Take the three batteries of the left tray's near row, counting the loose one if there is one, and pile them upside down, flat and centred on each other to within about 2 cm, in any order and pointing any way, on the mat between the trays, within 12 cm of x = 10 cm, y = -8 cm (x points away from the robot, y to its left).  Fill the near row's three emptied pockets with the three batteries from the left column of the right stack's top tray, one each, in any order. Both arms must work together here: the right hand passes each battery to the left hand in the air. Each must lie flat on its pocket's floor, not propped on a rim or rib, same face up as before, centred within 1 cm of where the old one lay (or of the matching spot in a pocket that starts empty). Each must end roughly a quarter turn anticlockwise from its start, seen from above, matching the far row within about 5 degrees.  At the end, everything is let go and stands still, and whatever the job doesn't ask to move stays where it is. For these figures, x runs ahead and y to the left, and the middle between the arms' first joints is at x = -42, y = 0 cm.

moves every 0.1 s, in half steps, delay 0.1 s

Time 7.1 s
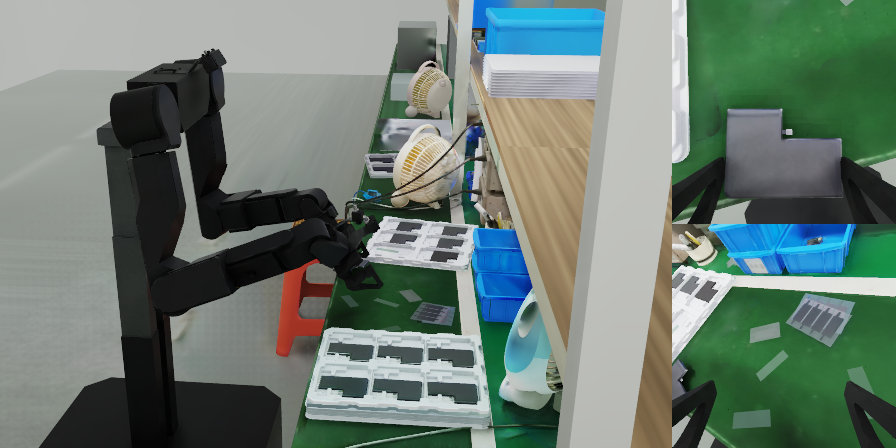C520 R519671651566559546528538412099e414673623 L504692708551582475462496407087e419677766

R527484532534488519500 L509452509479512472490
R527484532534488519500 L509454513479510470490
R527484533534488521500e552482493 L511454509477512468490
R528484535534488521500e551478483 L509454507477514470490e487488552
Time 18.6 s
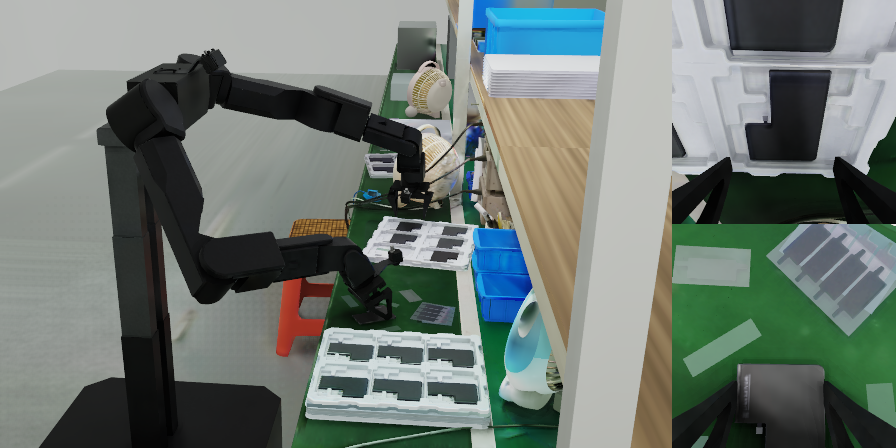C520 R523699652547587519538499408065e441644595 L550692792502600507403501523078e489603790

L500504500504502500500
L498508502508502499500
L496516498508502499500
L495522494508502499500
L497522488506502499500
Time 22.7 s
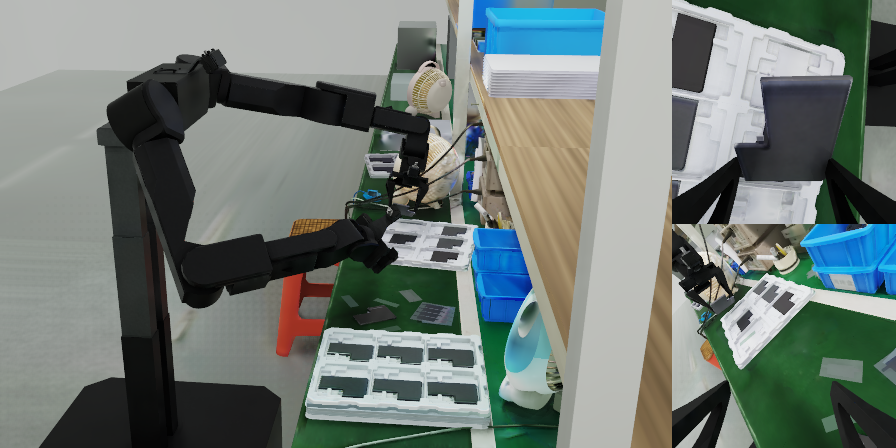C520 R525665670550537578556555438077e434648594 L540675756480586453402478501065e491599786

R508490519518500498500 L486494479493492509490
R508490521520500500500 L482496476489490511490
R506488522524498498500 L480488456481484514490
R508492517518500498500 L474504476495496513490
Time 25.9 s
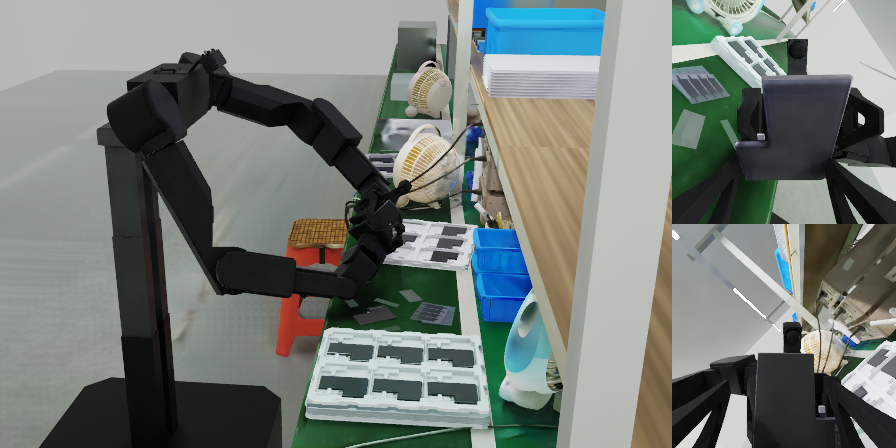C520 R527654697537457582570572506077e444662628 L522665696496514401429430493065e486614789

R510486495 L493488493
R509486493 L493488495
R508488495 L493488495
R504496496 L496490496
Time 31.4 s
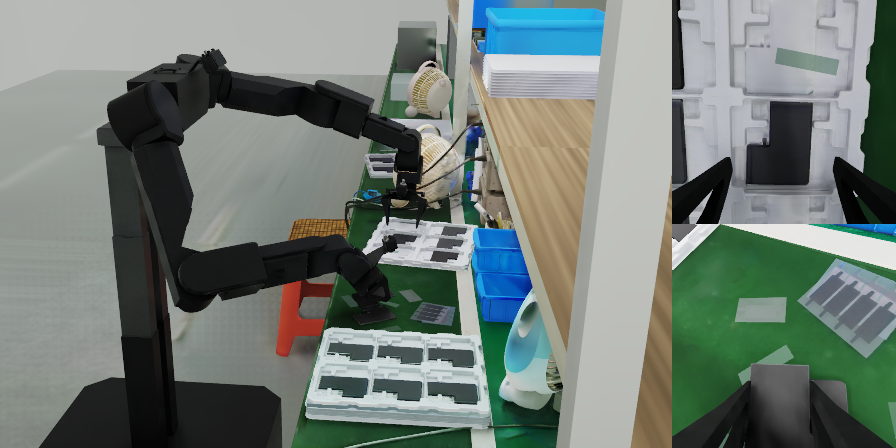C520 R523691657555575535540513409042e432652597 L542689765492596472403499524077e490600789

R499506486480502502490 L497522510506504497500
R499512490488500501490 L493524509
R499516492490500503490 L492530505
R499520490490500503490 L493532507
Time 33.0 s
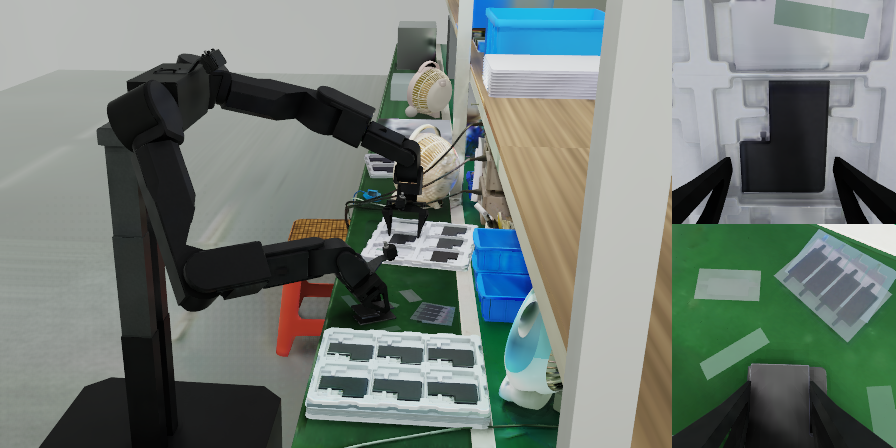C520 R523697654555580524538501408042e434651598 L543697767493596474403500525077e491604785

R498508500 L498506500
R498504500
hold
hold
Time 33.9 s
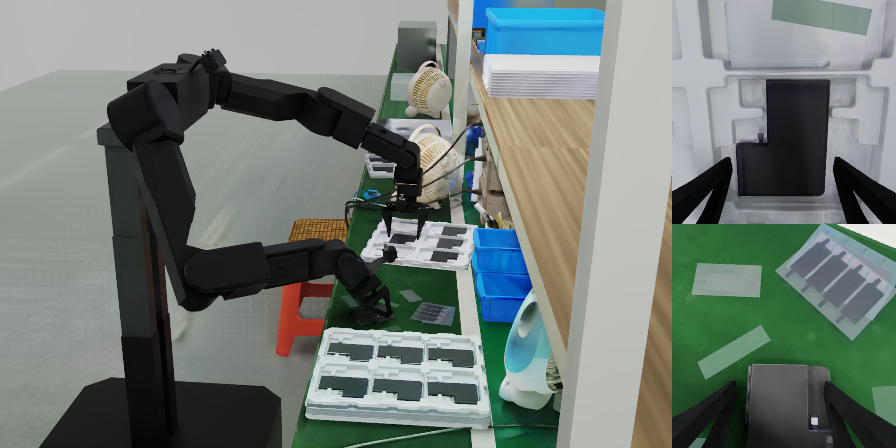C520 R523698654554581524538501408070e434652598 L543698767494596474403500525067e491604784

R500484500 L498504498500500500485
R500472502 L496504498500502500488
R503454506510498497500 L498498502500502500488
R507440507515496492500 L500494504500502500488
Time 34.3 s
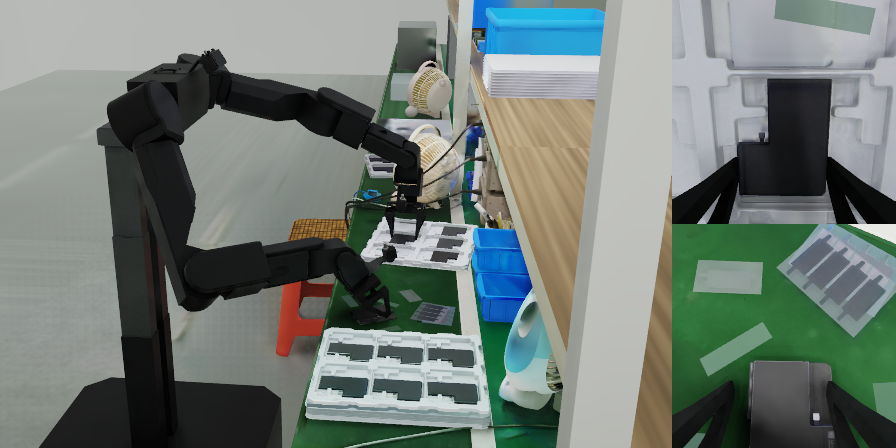C520 R522696656553581525539503408071e433651598 L543698767494596474403500525065e491604784

R511436505523496492500 L507482509
R508442501525496492500 L513472511500504498490
R510446497525498492506 L513460507
R504450502527496493506 L516444502498502496490
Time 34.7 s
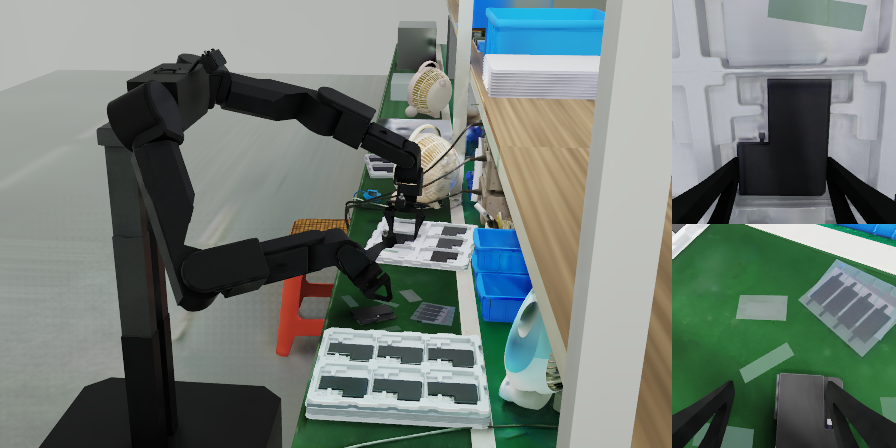C520 R524685660555572543544519412074e432651596 L543696768492597475404499527065e491603784

R504450500527496493500 L512436481484496502490
R502454498526496495500 L502436476477490506490
R500458498526496495500 L497444474473484511490
R498460500526496495500 L497442470467480513490
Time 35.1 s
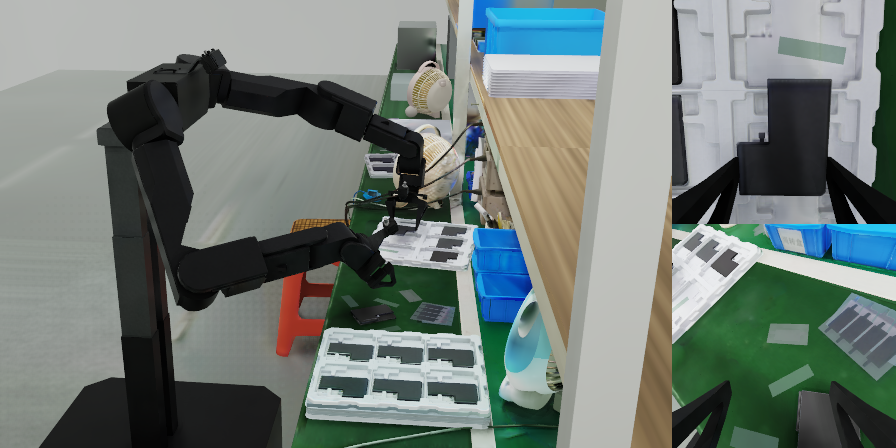C520 R525675663555559559549534420076e431651595 L541687761486591460402495522065e491600785

R498464498526498495500 L501444466467478513490
R500468496526498497500 L503446470469476511490
R500474504526498499500 L500452460467476511490
R505478510526498497500 L494462458467478513490
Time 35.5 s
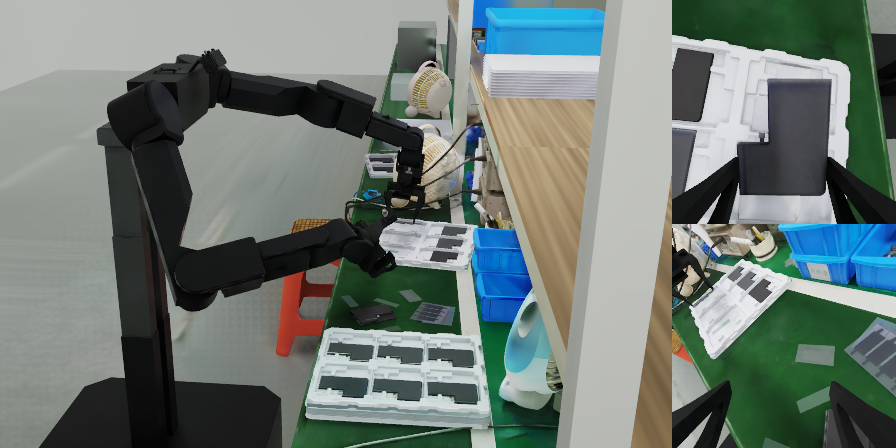C520 R525668665554548569553544428076e430651596 L540679752484579441401489511065e491600787

R504482522528496497500 L486476459467478515490e488518519
R505486532530496499500e499526532 L482484456470478517490
R505488532530496499500e501528534 L480486464473480517490
R507486529530498499500 L480484456470480517490
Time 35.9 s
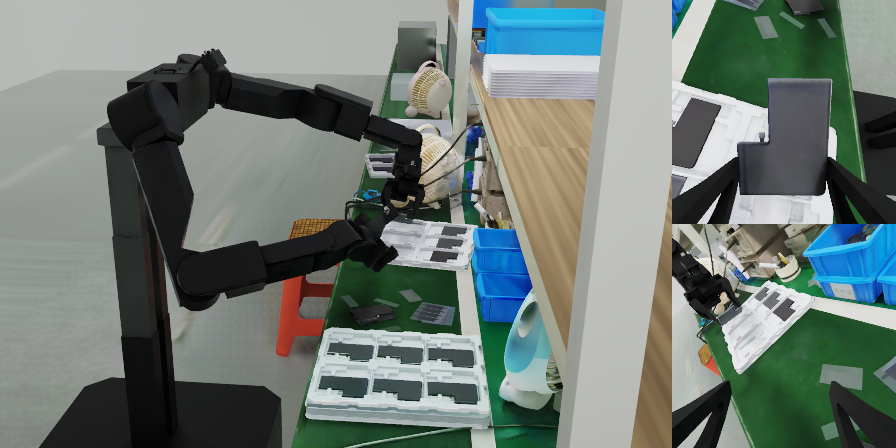C520 R526663673552529580559556442076e431654600 L537674739487559420403476498065e488605790

R507488527528498499500 L475486454472482517490
R509484529530496499500 L471482447470484517490
R509484531530496499500 L463488447472488517490
R511484529528498499500 L461490446472488517490
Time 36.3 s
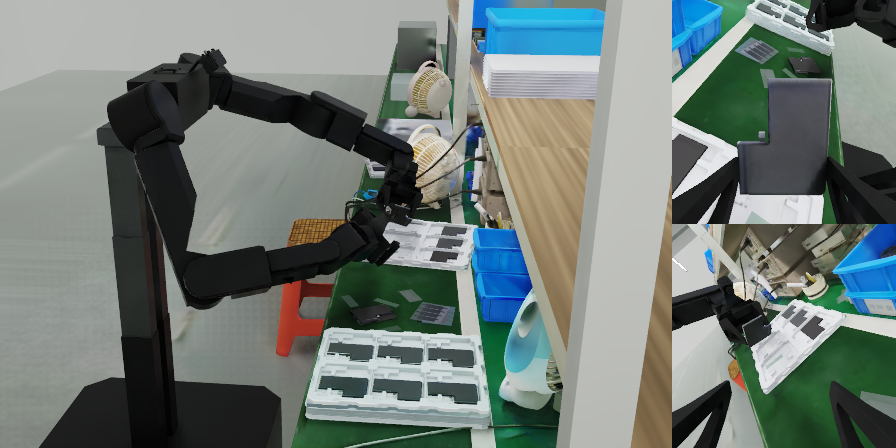C520 R526660680549514586562563454076e433658606 L535671729494540409407465491065e485610793

R513480527530496499500 L462484441470488517490
R513478527530496497500 L460480440468488519490
R515484527528498499500 L462480439468486519490
R515476527528498497500 L462480439468486517490
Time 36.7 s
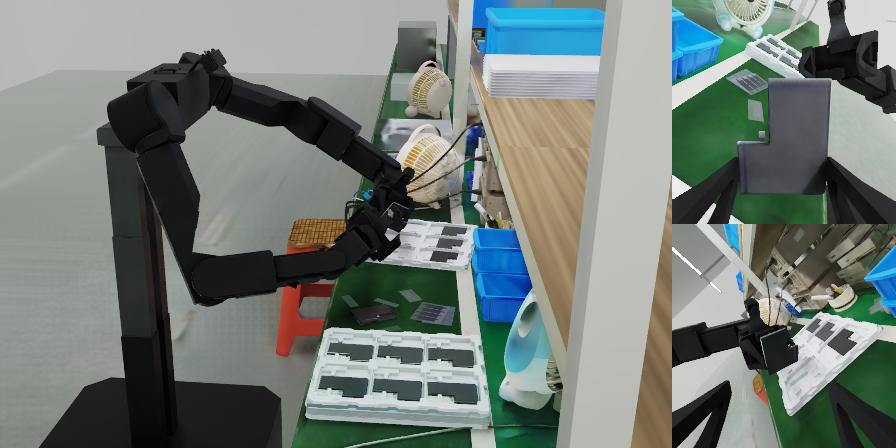C520 R526656689545494589566570472076e436661614 L530669716504518402414450488065e482616796

R516476523530496497500 L462474439466486517490
R516478519530496497500 L464470437466486517490
R517490504516500498500 L476472460477492508490
R512496499514500499500 L478472462479494508490
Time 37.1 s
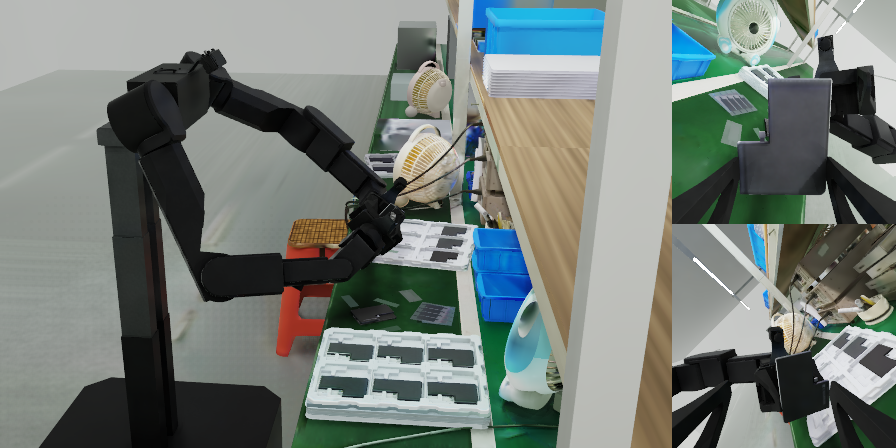C520 R527654694541480589567572485076e438663620 L525668708512503401421440489065e479621796

R510492497518500496500 L488470461477490508490
R514494501520500500500 L480470458475492510490
R512492499512500501500 L479478466482498506490e489526495
R512492495510502499500 L485476469484498504490e489522495
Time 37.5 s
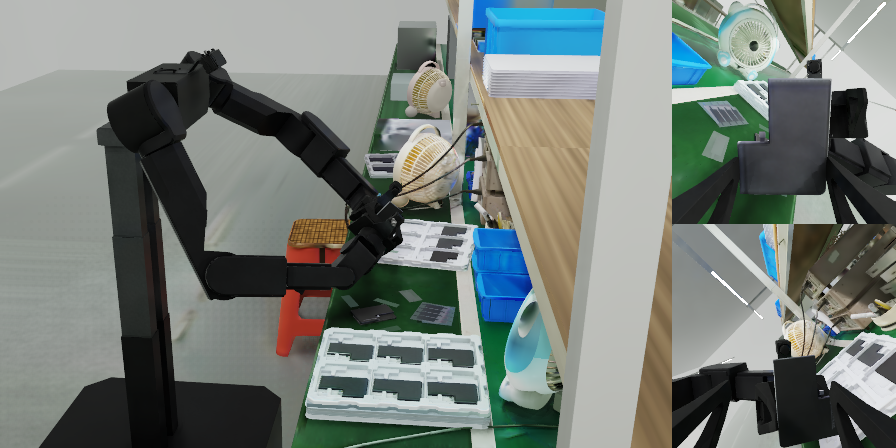C520 R527654695539470587569572494076e440664624 L524666703520492402425434490065e477626796

R510488495512500497500 L493474475484496504490
R510492499512500499500 L489476473486498503490
R512492499510500499500 L487476471486498503490
R510492495510500499500 L490474475486498503490
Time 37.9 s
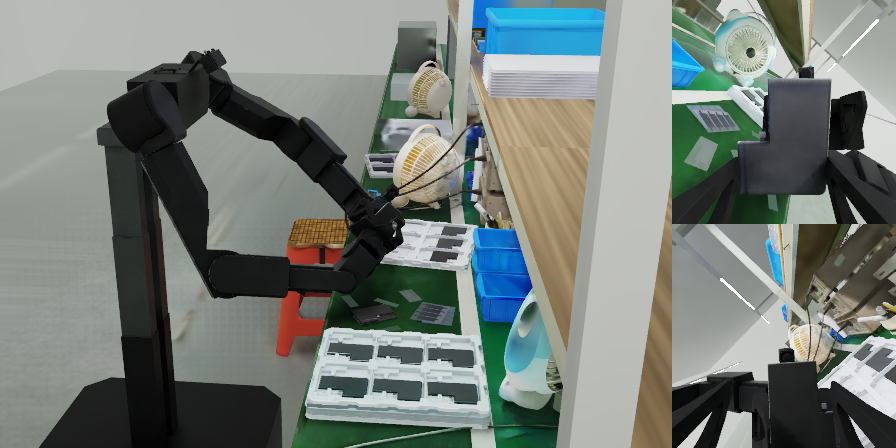C520 R527653696538464585570572499076e441664626 L523666700523488403427432491065e476629795

R510492497508500499500 L492476479488498505490
R508492499512500499500 L492478481488498503490
R508490501514500497500 L490476481488498501490
R510494501508500499500 L492480483492500501490
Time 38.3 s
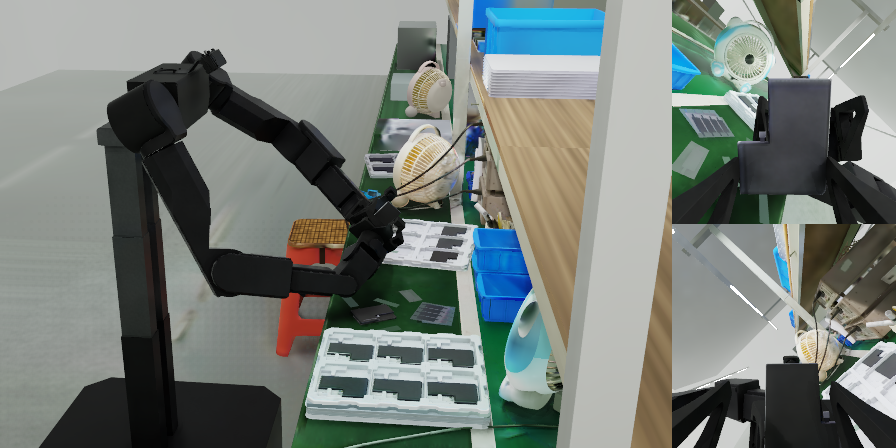C520 R527653696537458583571570504076e442664628 L522665697527484405429430492065e476630794

R512494495 L493480487494502501490
R509492489 L497480492494502499490
R509492489 L497480492
R509492491 L497482492
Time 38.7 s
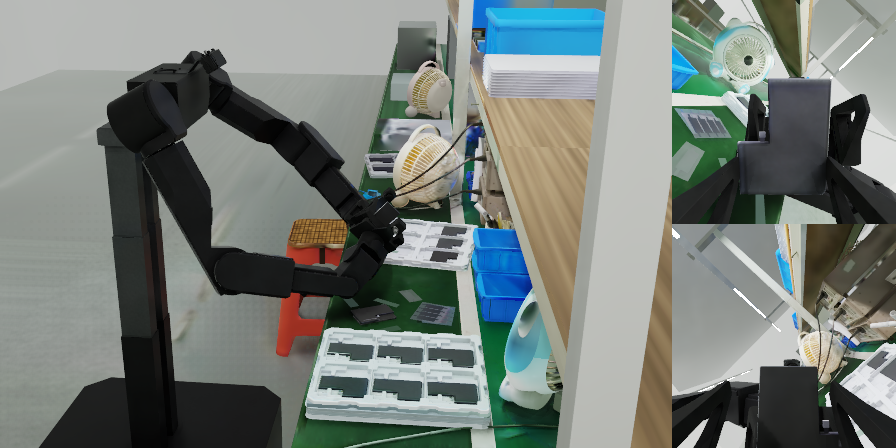C520 R527653697537457582570571505076e443664630 L522664696526483405430429493065e476631794

R505494493 L499482494
R501496494 L497486494
R502498496 L498490496
L500494498
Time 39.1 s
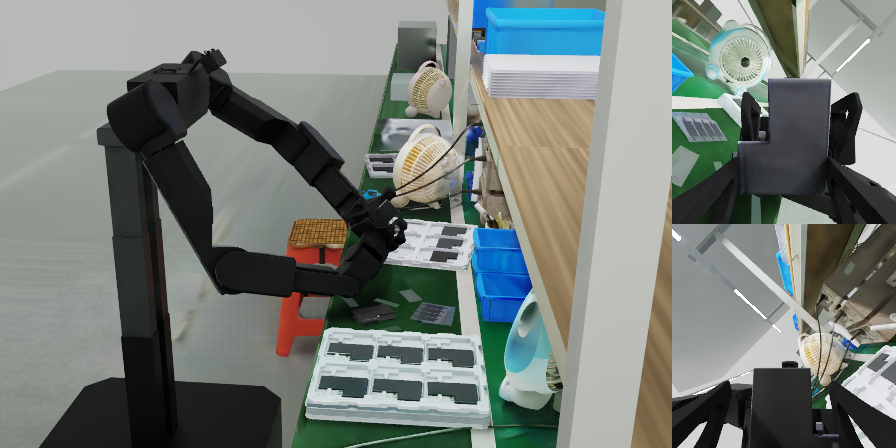C520 R528652697537457582571571506076e443663630 L521663696526482405429429494065e476631794

L500496498
hold
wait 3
R500500498502500500460
R500500498502500500460
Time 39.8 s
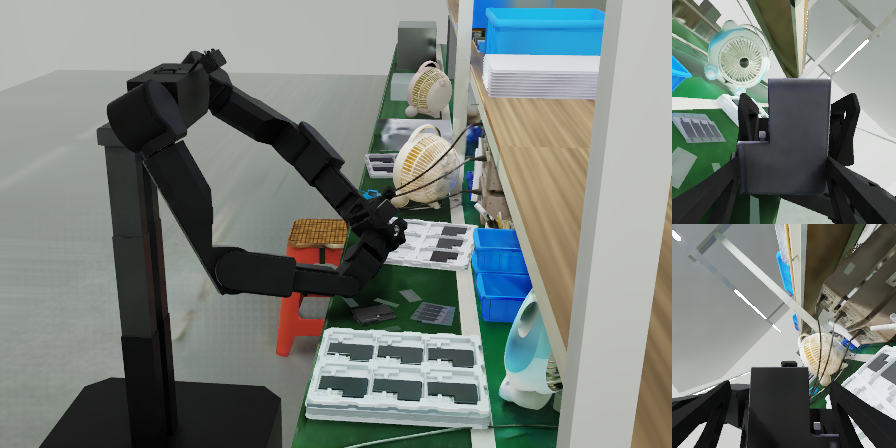C520 R528652696537456582571571506063e443663630 L521663696526481405429429494065e476631793

R500502500500500500466
R500502500498500500486
R500502500500500500487
R500500500500500500487
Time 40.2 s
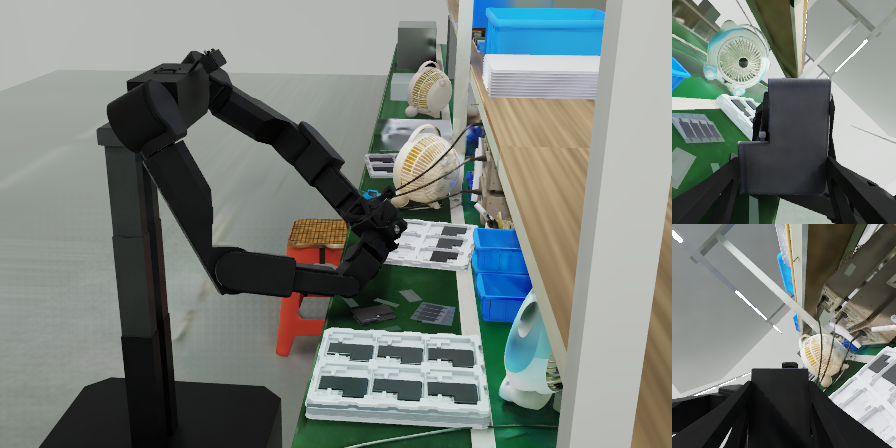C520 R528652696537456582571570506042e443663630 L521663696526481405429429495065e476631793

R500502502500500500487
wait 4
L500500502500500500514
L500500502500500500514
L500500502500500500512
hold
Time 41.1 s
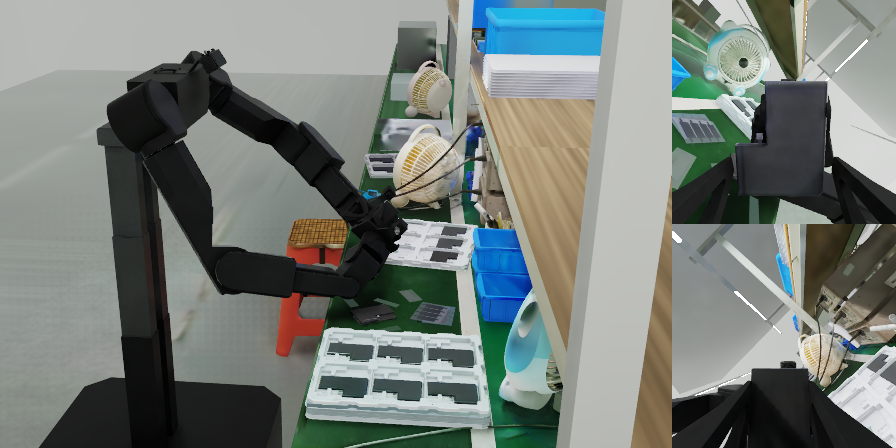C520 R528653696537456582570571506042e443663630 L521663695526481405429430495077e476631793

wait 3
R500498500
R500498498 L500502504
R499500490496500500490 L500500516502500500500
R500504484494502501490 L501502526504500498500
R497512472484504502490 L497502534509504489500
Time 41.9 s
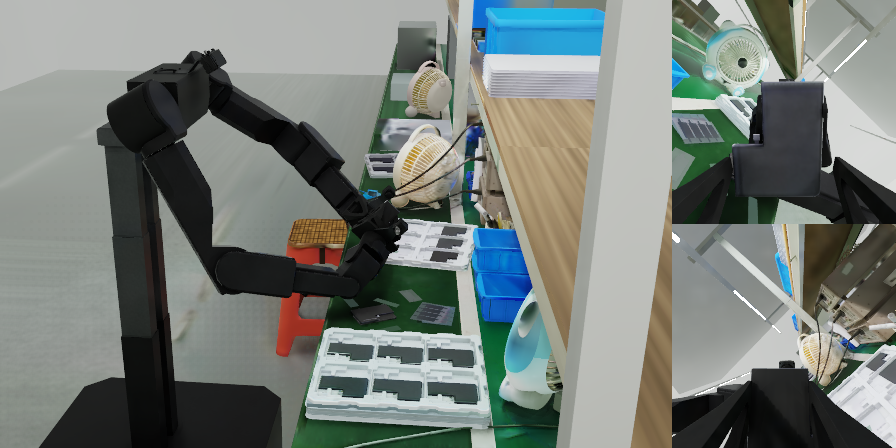C520 R528653695538460583570572503042e443663627 L520662697524481405428431496077e476630795

R495526464472506503490 L498506546516506482500
R490530457466508503490 L507500548520506478500
R486538457462510506490 L510496545522508474500
R480542462462508506490 L512496537522508474500
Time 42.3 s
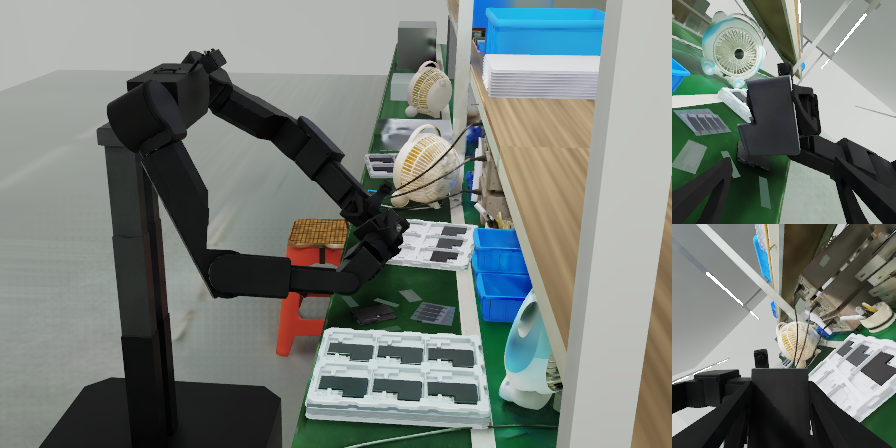C520 R529660688544483588567572480042e439662619 L518663703514490402418443494077e475626798

R480538462464508505490 L515498531522508474500
R482538464462508506490 L521496526520508474500
R480538464462506506490 L524494524520506474500
R480540464462506506490 L526496524522504474500
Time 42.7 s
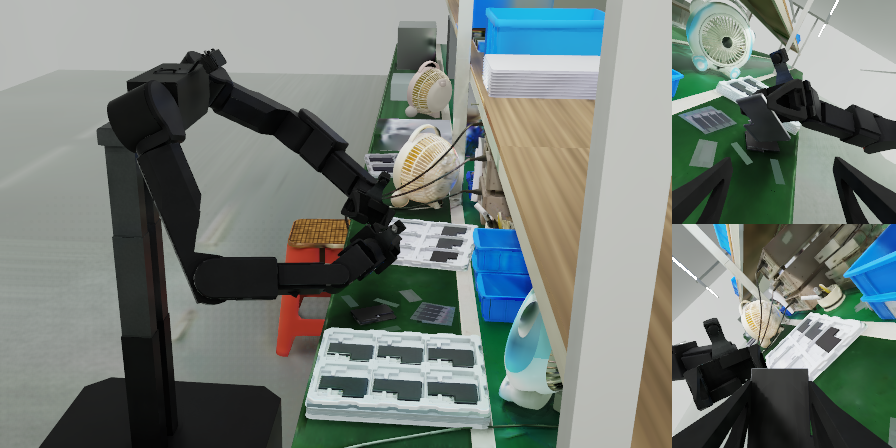C520 R529666681550506586562567460042e435660611 L518663705505500400410458495077e477622800

R481542466460506506490 L524494524522506474500
R477542470460506506490 L522492524522506474500
R475544474463504508490 L522492520520506474500e501482510
R473544472463504508490 L520492520520508474500e499482512
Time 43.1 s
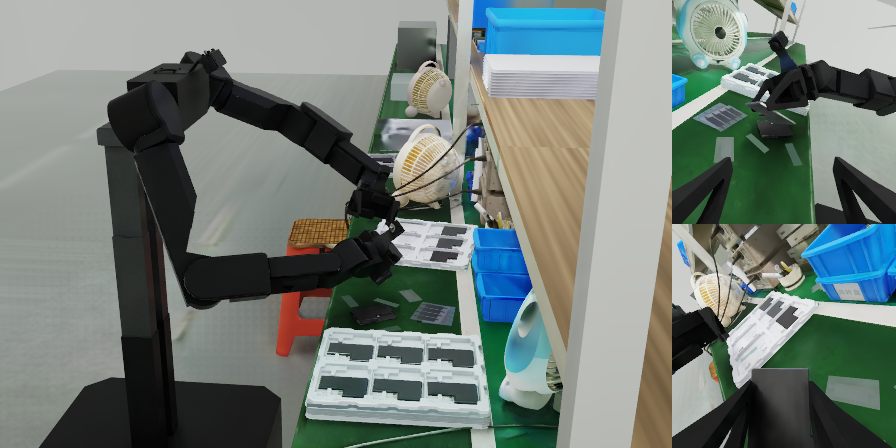C520 R529673673555531578556556438042e432658605 L521663707500515401403476496077e478617801

R477546470461506508490 L518490518518508474500
R477546470461506508490e483498486 L518492518519508472500
R475546474463504508490e485500491 L518488518519508472500
R478540476465504507490 L513486515518508474500
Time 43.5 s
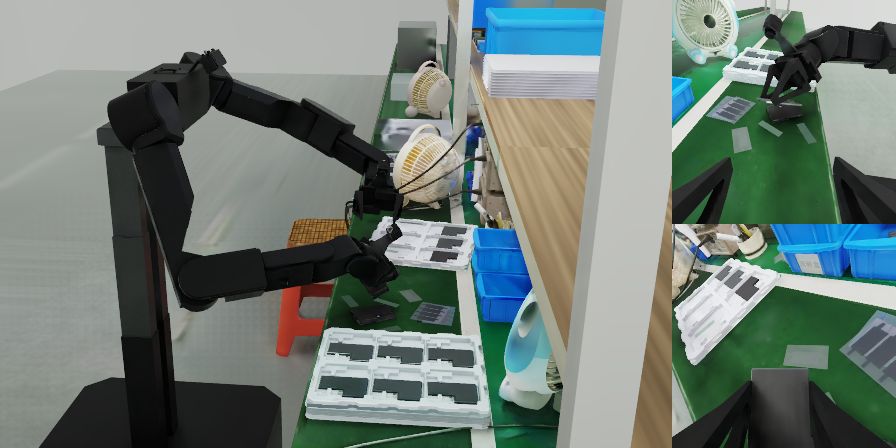C520 R528681666558553562549538421042e430656602 L523663709497528404400494502077e479614802

R477540472461506510490 L511486513518510474500
R479532472461506508490 L511488513520510474500
R482522478462504506490 L512486515520510474500
R484520479465504507490 L510488515520510474500
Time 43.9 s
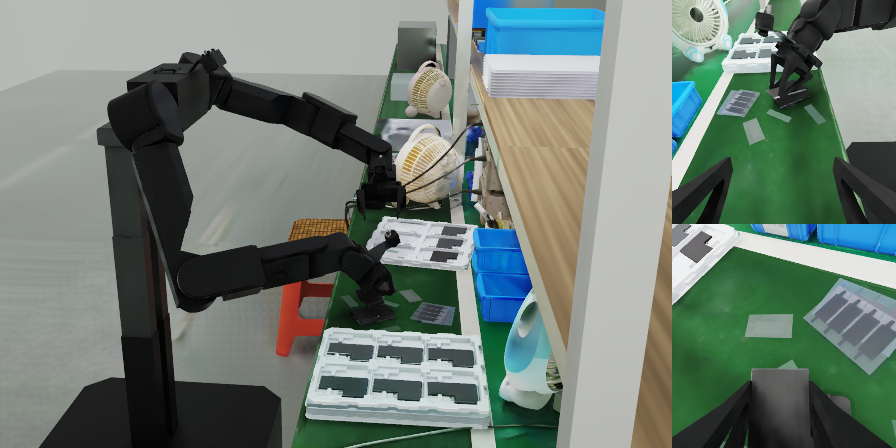C520 R525689659557572540541517411042e430656601 L525662711496541409401511510077e480609802

R488518481466504505490 L510490515518510474500
R497504492480500502490 L505494512511506485500
R496506500492498501490 L505492510509504489500
R498514498494500501490 L503496512511504487500
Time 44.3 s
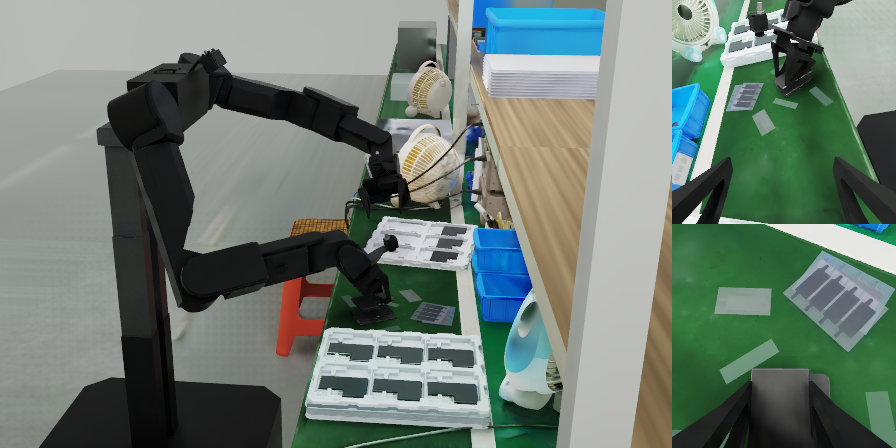C520 R524691656555579528539505408042e432655601 L526661712497549413404522516077e481606802

R496520496492500501490 L505496512513506485500
R494522499494500503490 L503496512511504487500
R496524496 L503500512511504489500
R496528496 L501500512511506489500
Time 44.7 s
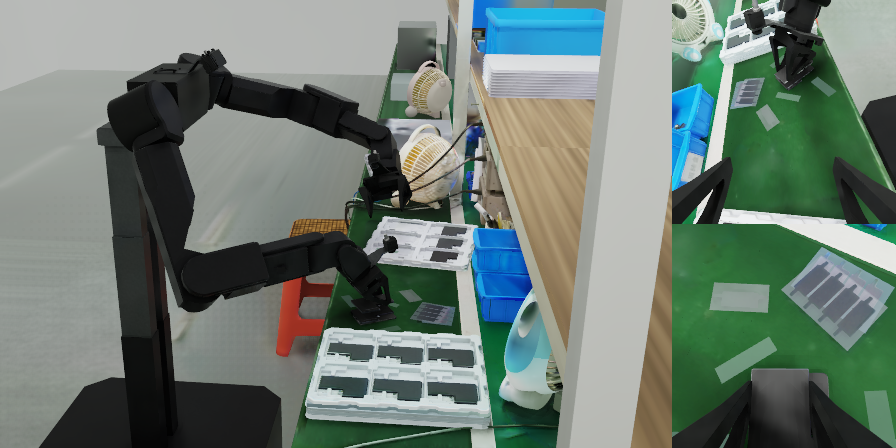C520 R524693655556579525538502408042e432655601 L527661712499556417407530522077e481604803

R494528499 L505498514511504487500
R492526501 L503496510507502491500
R490520503 L499498510504502496500
R490516505 L501502510
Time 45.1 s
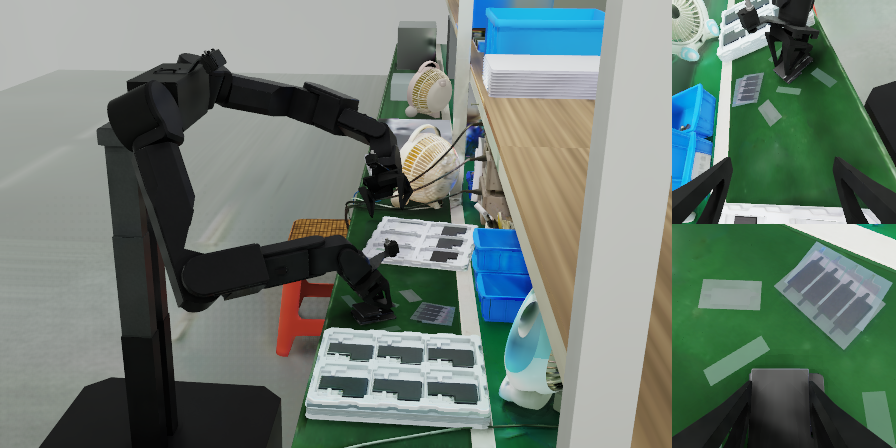C520 R525694654556579524538501407042e432655601 L527660713500559419409534525077e481603803

R490516505 L501502512
R490516505 L501500510
R490516505 L501502510
R494510505 L501500508
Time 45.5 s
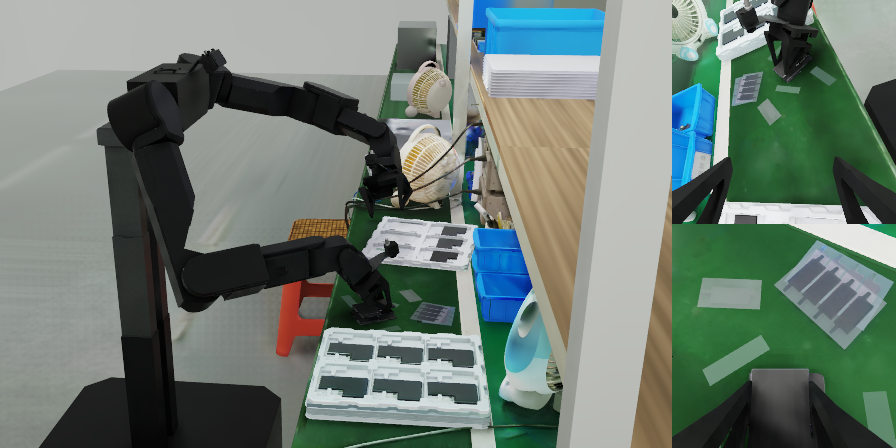C520 R525695654556580524538501408042e432655601 L527661714500559419409534525077e481602803

R496508504
R496506502
R496504502
R496504500
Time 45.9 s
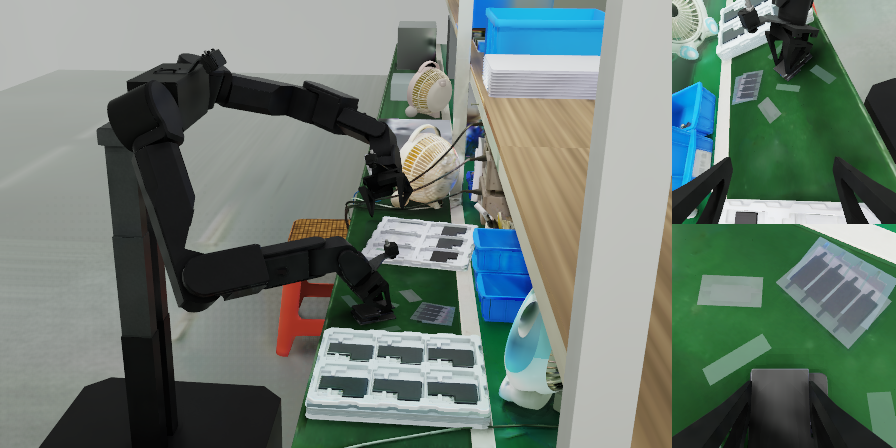C520 R524696655555580524538501408042e432655601 L527660714500559420409534525077e481602803

R496504500
hold
hold
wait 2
R500500500500500500530
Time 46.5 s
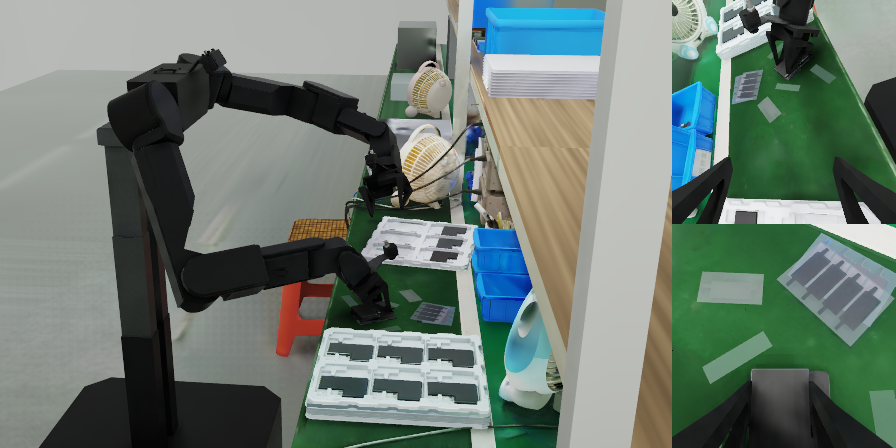C520 R524696655555580524538501408042e432655601 L527660714500559420409534525077e481602803

R500500500500500500530
R500500500500500500524
R500500500500500500505
hold
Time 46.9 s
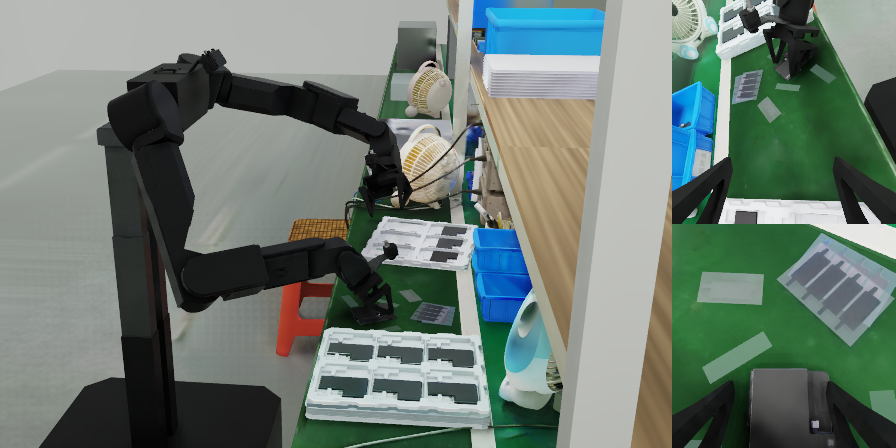C520 R524696655555580524538501408071e432655601 L527660714500560420409534525077e481602803

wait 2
R500498500
R500496500
R500482500
R502468500
R506444495500506498500
R509428487500510496500
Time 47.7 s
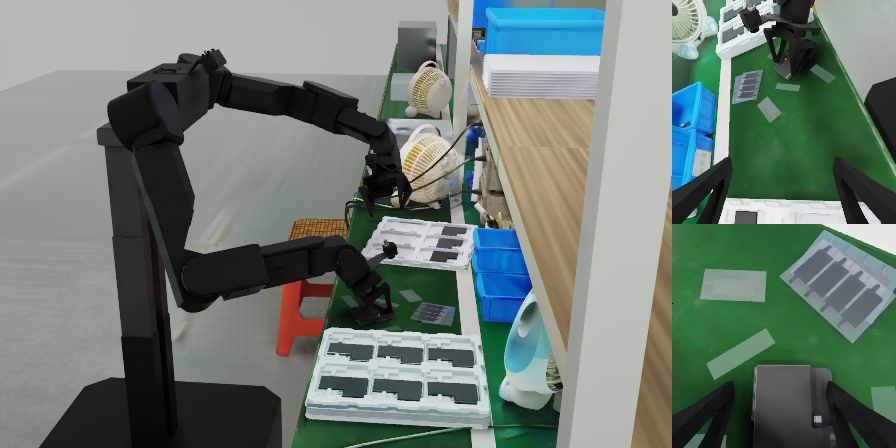C520 R522695655553582522537502407071e432655601 L527660714500560420409534525077e481602803

R512416477501514492500
R514412460501520492500
R508426437499520492507
R503440423497516492507
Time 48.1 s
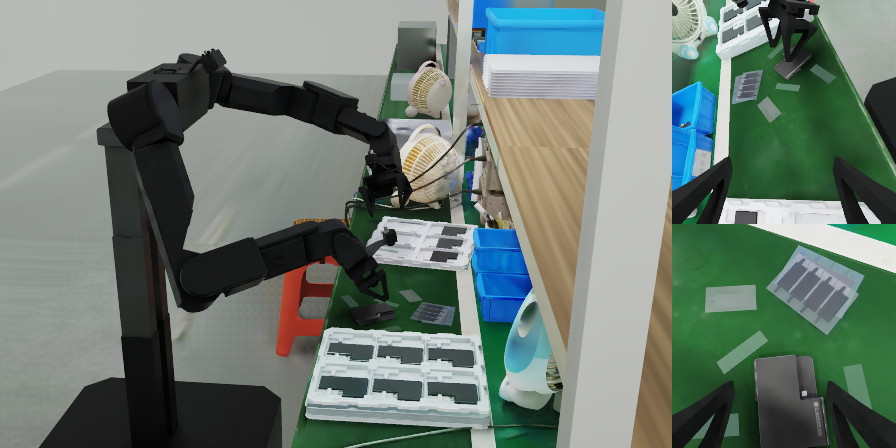C520 R522683648556581516525502403075e430654598 L527660714500560420409534525077e481602803

R494456422498514496500
R490466423500514496500
R481478426502514498500
R474486420500514500500
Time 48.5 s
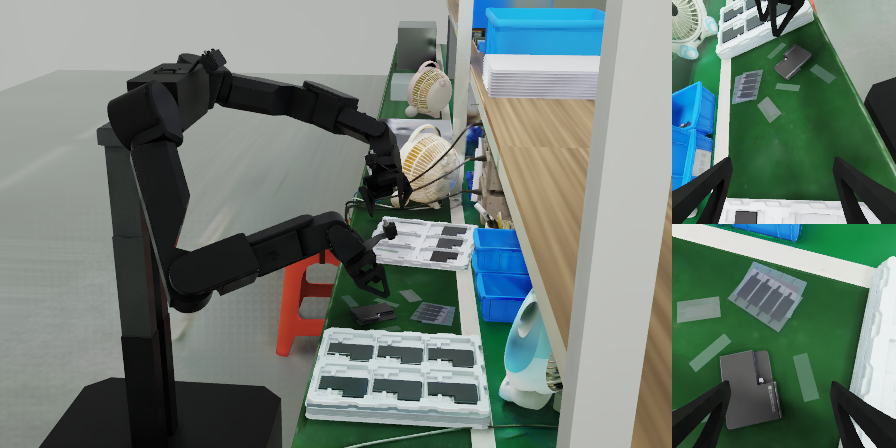C520 R521678636558580510517500401077e426651593 L527660714500560420409534525077e481602803

R484484439500510500500
R488478441500510498500e470492481
R484478435502512498500e466490479
R476482418500516500500
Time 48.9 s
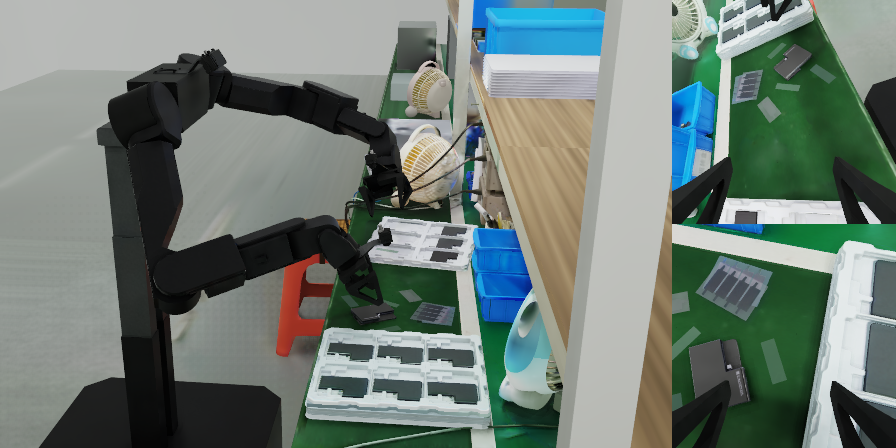C520 R518677625559580506509501400077e420649589 L527660714500560420409534525077e481602803

R482484435500510500500
R486480439500510498500
R483484433500512498500
R478484418500516500500
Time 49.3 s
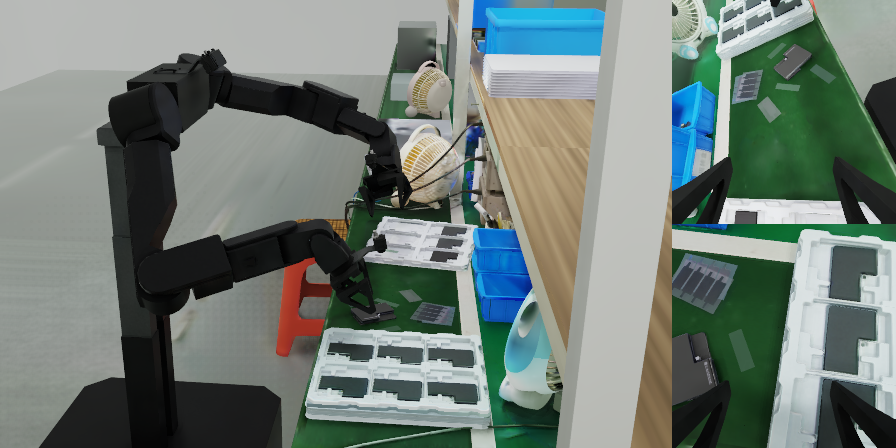C520 R514676613559581501502500400077e414647585 L527660714500560420409534525077e481602803

R484486443500510500500
R489498447500512498500
R487510447500514500500
R482514441500514502500
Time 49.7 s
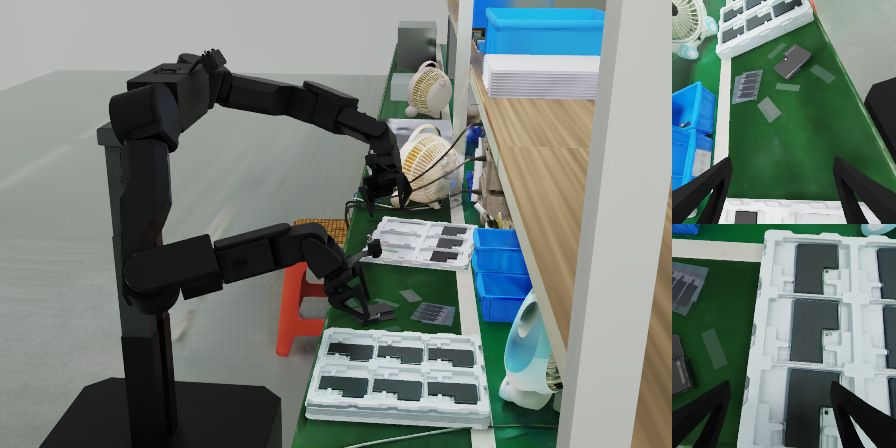C520 R512676604559580497495500400077e410645582 L527660714500560420409534525077e481602803

R489520451500510502500
R493522465500508502500
R493526475500508502500
R494518480
